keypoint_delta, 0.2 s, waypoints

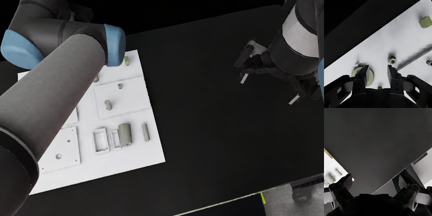R 198 453 245, -1 100 1, 89 2 -45, 85. L -240 676 446, 0 100 1, 94 0 -35, 34. Camera 760, 0 91 41, 100 0 0

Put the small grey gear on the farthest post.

L532522491496500503503500494
